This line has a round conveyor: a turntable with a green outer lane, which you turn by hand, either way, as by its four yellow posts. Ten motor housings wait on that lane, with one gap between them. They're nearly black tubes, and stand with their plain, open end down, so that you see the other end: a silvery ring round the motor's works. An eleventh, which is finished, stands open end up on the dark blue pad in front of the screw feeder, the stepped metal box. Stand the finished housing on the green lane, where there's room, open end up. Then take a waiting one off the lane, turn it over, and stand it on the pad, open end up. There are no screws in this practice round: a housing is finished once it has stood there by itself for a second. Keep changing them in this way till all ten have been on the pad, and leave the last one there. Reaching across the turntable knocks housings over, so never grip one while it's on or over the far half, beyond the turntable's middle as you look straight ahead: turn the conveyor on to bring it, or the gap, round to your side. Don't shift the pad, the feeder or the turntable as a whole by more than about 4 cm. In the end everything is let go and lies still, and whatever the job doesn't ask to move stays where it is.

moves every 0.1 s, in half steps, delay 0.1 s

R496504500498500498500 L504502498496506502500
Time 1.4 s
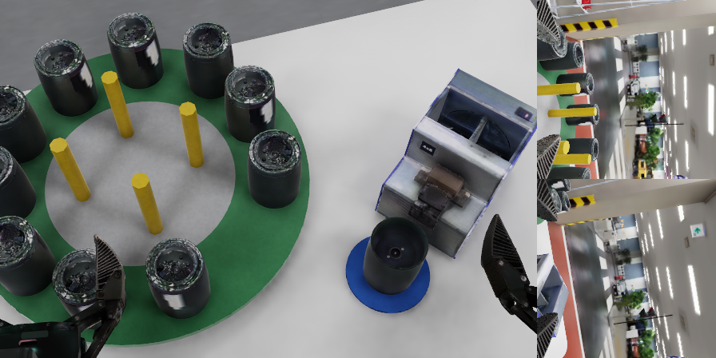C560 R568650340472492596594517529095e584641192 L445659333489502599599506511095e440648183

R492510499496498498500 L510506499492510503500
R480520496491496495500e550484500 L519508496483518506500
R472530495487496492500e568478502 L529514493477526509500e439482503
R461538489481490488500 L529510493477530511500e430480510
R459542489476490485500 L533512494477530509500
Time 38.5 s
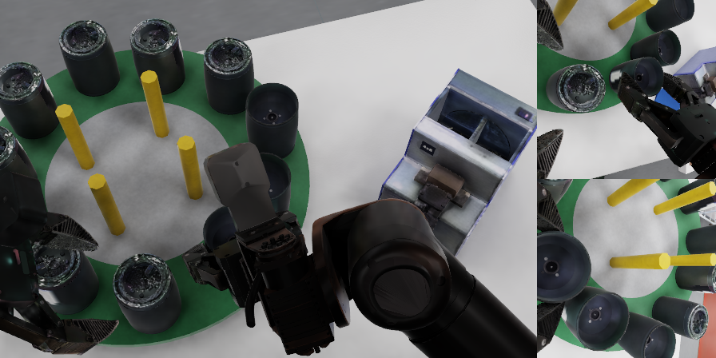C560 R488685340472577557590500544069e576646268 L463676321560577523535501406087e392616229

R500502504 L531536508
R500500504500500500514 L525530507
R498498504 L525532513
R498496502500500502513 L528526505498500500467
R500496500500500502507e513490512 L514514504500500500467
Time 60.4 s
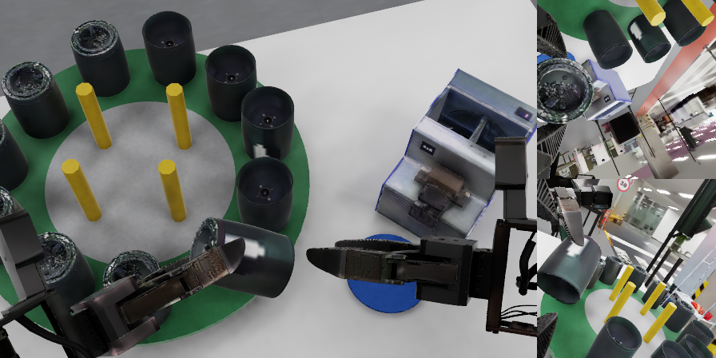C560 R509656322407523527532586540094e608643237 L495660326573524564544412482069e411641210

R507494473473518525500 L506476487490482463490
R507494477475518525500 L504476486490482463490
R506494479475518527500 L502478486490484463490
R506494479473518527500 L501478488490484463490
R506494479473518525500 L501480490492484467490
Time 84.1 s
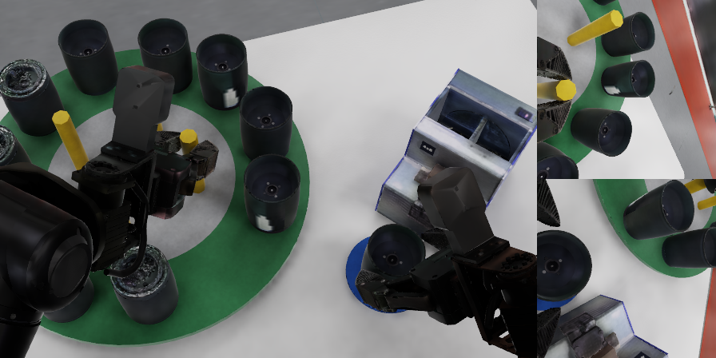C560 R538692338465576554585500553087e620630251 L480677371519564574597500475021e436641252

L488500531500458498490
L486498531500458498490
L482500530500458500490e550494520
L482500530500458500490e523484527
R500500500500500500490 L481498526500466500490
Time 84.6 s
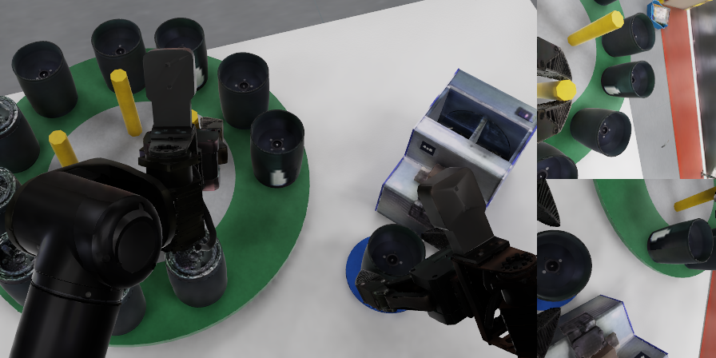C560 R538692338465576554585500553087e620630251 L477677378491564576599500512021e451643255

R500500500500500500490 L481498522500472500490
R500500500500500500461 L486498515500482500507
R500500500500500500465 L489498509500490502500
R500498500500500500474 L492496503500494502521e479490510
R500496500500500500478 L494492499502498500521e471490509
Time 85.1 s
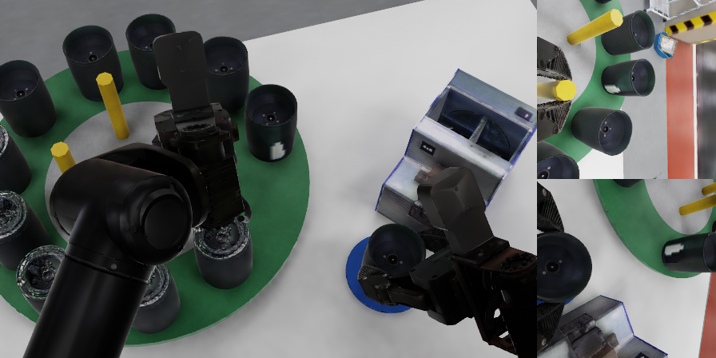C560 R538692338465576554585500553069e620630251 L475677381480565573596500527024e452640259

R500482500500498500478 L497466490502500500517
R500468500500496500478 L509442477500500500507
R499470506 L510452487
R495462509504488500490 L511456471500506498500e464496498
R492452503502474500490 L514452447498512500500e449498492
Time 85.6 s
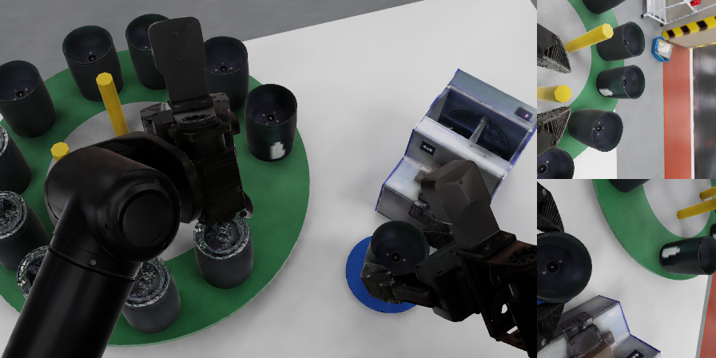C560 R538688337463577552582501557069e622627254 L476669375481566573597500526041e447639259

R486452515502468500490 L511458439500518502512
R481468522504470498490 L518482434498524500512
R482482518502476500490 L511500439496520500509
R480490518502476500490 L509504441496520500519
R477492524502474500490 L513508435494524499516e445500472
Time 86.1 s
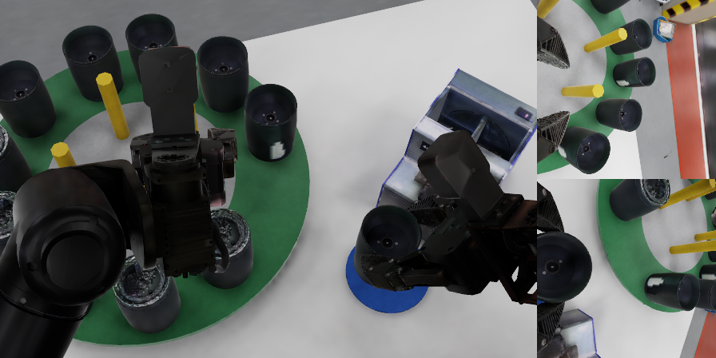C560 R533682339451577541564501577069e624621262 L479664360493567574600501508055e436641253

R471492525502474500490 L512512429494526501513e439496469
R471492527502472500490 L512514431494528501520
R467494528502470500490 L520518428494532499517
R471494525502476500490 L511518441494526501513
R471492523502476500490 L510516451494526501509
